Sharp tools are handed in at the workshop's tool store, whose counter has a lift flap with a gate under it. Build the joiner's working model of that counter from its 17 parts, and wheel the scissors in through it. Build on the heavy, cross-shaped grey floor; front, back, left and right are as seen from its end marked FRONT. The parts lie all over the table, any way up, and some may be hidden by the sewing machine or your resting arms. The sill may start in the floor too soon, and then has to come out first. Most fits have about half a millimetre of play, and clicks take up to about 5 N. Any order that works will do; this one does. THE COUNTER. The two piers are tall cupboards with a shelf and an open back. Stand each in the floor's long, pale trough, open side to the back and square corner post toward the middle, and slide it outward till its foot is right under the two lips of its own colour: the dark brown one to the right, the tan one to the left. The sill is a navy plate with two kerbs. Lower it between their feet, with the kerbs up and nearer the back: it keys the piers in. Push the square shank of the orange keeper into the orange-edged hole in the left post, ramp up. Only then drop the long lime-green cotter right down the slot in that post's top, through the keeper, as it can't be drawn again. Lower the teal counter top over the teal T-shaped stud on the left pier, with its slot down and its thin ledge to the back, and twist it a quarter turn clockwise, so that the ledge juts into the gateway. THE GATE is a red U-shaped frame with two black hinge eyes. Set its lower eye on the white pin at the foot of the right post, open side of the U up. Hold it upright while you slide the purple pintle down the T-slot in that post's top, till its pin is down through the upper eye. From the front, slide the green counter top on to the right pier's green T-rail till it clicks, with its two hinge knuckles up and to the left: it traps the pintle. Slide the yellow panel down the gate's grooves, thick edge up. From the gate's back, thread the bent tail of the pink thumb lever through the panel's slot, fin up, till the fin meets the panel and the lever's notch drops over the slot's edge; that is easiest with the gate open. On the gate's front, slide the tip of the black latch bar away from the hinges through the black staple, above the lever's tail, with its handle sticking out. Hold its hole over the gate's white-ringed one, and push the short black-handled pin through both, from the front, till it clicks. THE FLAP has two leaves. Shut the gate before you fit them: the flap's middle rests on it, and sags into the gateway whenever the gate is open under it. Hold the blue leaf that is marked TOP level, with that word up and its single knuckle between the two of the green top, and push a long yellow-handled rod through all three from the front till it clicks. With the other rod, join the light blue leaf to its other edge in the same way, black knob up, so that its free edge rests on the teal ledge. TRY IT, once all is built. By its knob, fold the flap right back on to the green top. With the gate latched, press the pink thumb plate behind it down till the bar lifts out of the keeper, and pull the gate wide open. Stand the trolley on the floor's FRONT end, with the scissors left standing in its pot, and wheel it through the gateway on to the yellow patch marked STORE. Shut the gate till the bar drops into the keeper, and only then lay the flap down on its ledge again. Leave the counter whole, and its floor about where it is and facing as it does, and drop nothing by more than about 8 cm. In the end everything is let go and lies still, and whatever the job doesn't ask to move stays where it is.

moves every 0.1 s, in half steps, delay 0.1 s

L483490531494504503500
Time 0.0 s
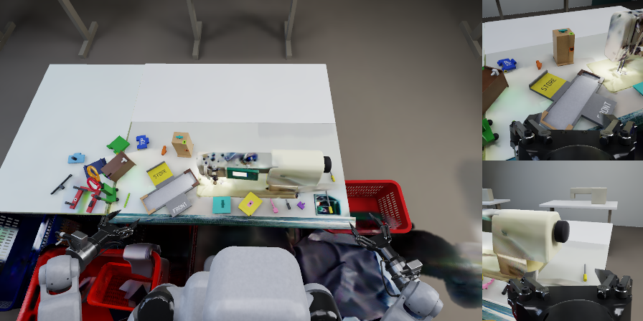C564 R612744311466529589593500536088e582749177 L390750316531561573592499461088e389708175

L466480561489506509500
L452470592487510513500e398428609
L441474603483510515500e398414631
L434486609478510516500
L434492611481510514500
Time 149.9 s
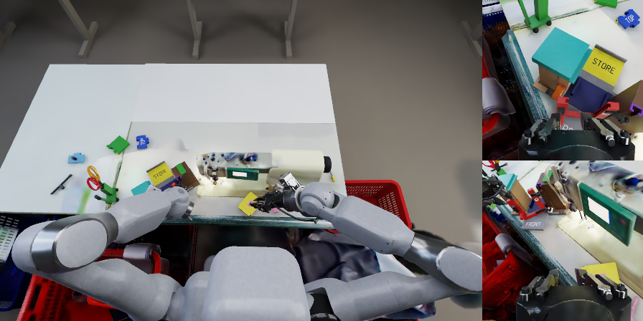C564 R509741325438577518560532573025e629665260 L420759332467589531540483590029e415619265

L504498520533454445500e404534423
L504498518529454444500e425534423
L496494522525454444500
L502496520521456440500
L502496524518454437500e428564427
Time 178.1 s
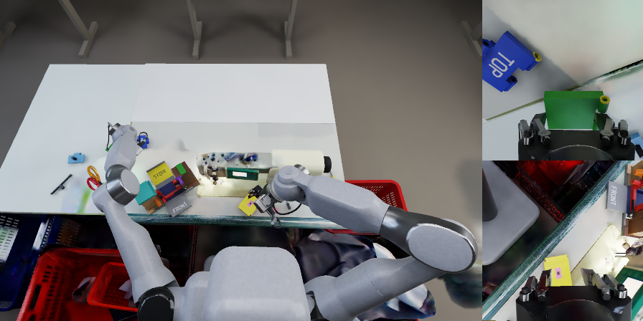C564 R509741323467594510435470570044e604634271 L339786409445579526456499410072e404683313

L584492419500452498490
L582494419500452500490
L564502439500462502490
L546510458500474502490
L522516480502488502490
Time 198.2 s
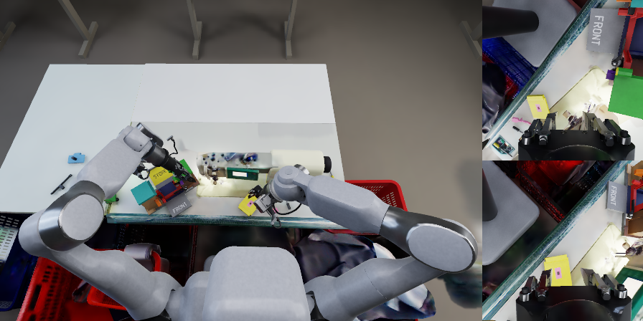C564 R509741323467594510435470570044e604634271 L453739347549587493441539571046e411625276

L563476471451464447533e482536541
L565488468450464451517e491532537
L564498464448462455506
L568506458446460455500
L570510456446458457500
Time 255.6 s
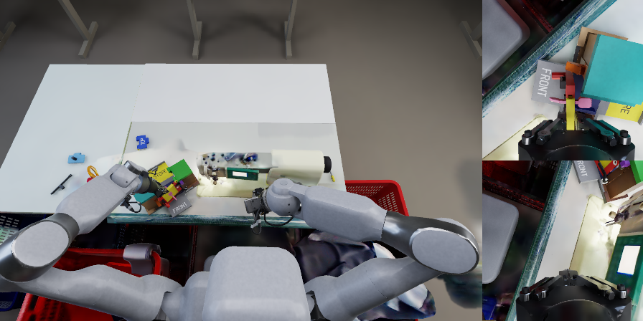C564 R509741324475594524471469591000e605635271 L419763343518596521427499568012e396628261

L497500506
hold
hold
L499498506500506498490
L497498508500512498490
L497500512502514500490
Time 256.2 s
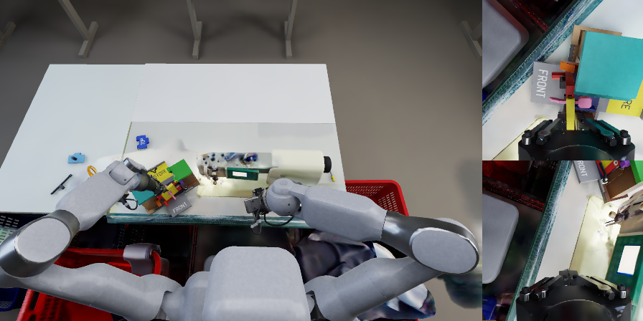C564 R509741324475594524471469591000e605635271 L418763344520596519431500573012e396629263

L497500510502514500490
L497500510500514500490
L497500510500512500490
L497502508500512500490
L497502506500512500490
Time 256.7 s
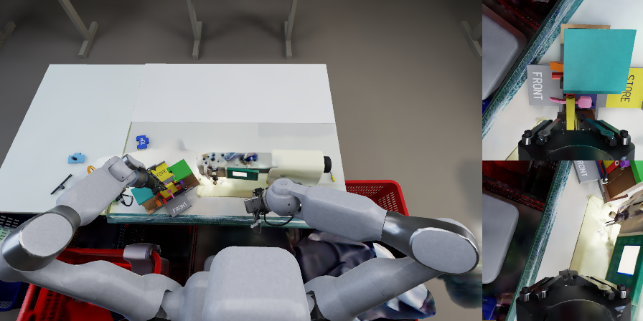C564 R509741324475594524471469591000e605635271 L418763346522596517441499581012e396630266

L497500506500506500490
hold
hold
hold
L500500500500500500514
L500500500500500500511
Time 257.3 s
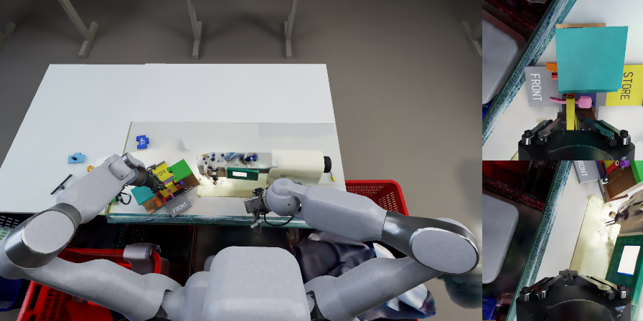C564 R509741324475594524471469591000e605635271 L417763347523596516444500583012e396630267

L500500500500500500509
hold
hold
hold
L496482498
L493464493
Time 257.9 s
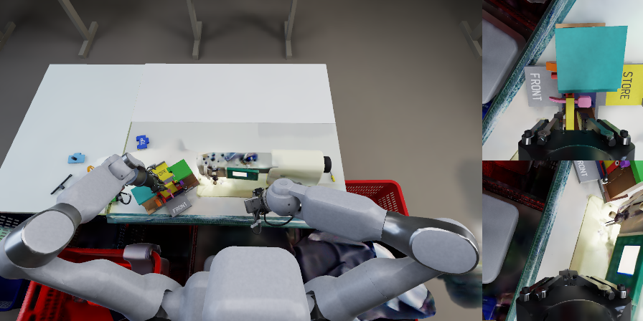C564 R509741324475594524471469591000e605635271 L417763347523596516444500583021e396630265

L484430474
L480406452
L453410442
L425426439
L392464452502488502500
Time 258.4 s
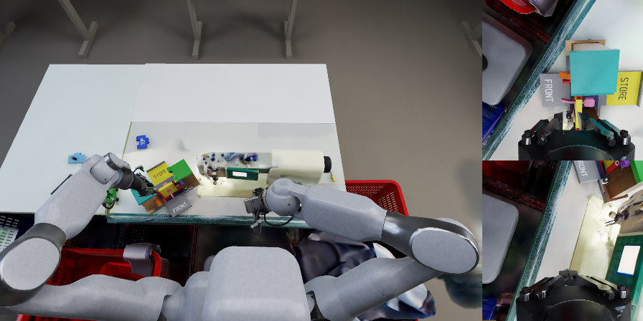C564 R509741324475594524471469591000e605635271 L410746336523596515445500583021e398624251

L374492469502478502500
L368510472499456506500e504496482
L368514476499438510500e515490493
L366514474499432510500
L366516474501432510500
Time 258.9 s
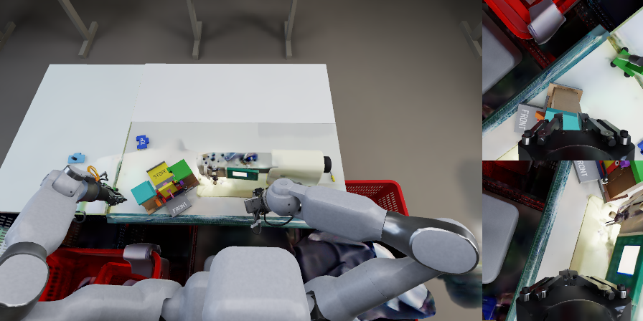C564 R509741324475594524471469591000e605635271 L379746328511597520420497560021e398623243

L367518480505432509500
L371522486507432507500
L369528500509432507500e483514531
L370532512512432505500e484518549
L372542519512434505500
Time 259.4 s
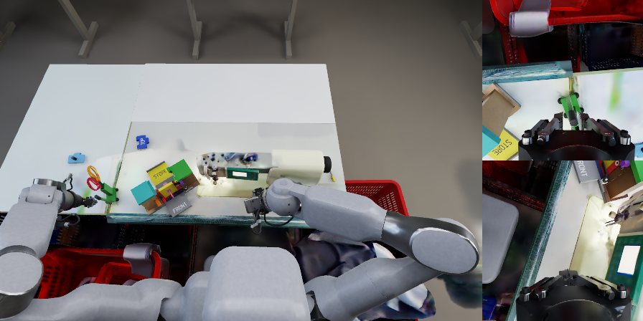C564 R509741324475594524471469591000e605635271 L346751327490596527401489501021e393627245

L375548527514434505500
L384548540518436504500e461550555
L385546546522438504500e463554559
L382548544524438506500
L384550542526438502500
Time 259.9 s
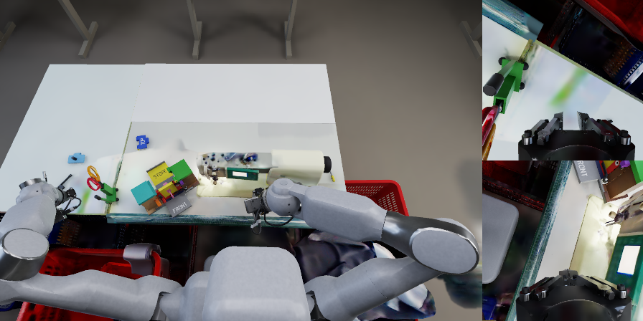C564 R509741324475594524471469591000e605635271 L315762337469590531418491443021e384639257

L390550544524450502500
L389548548522458502500
L412548544512476501500
L430546540504494502500
L448550540
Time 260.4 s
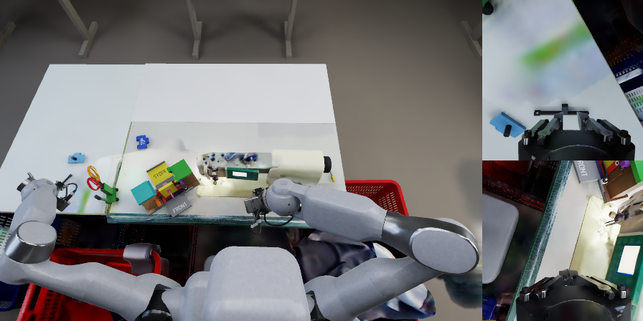C564 R509741324475594524471469591000e605635271 L290775348457584532443502418021e373660267

L459556534
L471550528
L478540522
L489520513
L496508504
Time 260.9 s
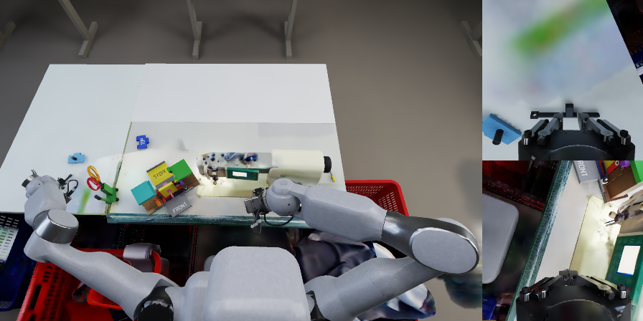C564 R509741324475594524471469591000e605635271 L282786356456584532443502418021e373675278

hold
hold
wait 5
L496510504
L491522507
L487524507
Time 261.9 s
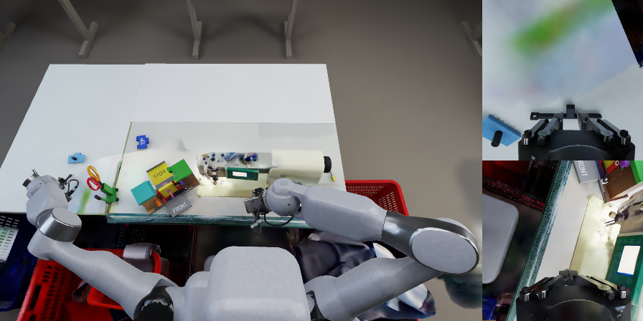C564 R509741324475594524471469591000e605635271 L281788357456584533443502418021e373678280

L488522505
L492512503
L496504500
hold
hold
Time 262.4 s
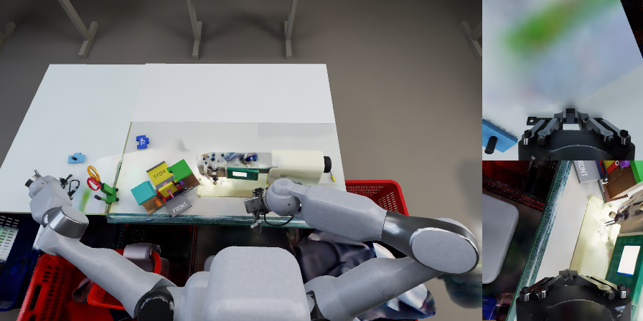C564 R509741324475594524471469591000e605635271 L280791358456584532443502418021e374683283

L500500500498500498478
L500500500498500498478
L498498502500500500487
L500500500500500500487
L500500498500500500487
